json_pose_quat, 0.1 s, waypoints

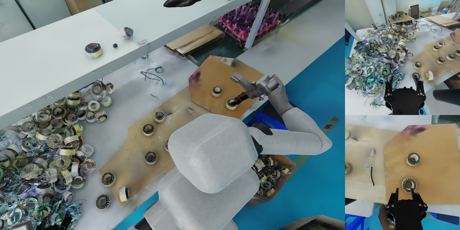R 269 -566 90, 44 7 -90, 17 -99 0, 41. L 260 444 256, 77 -31 -55, -37 -93 0, 70. Camera -50 166 1032, 42 -34 -84, -63 -78 0
{"right": {"position": [0.269, -0.566, 0.090], "rotation": [0.017, -0.970, -0.084, -0.227], "gripper": 0.041}, "left": {"position": [0.260, 0.444, 0.256], "rotation": [0.091, 0.866, -0.165, 0.463], "gripper": 0.070}}

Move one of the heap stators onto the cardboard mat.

{"right": {"position": [0.271, -0.566, 0.080], "rotation": [0.019, -0.970, -0.084, -0.226], "gripper": 0.040}}
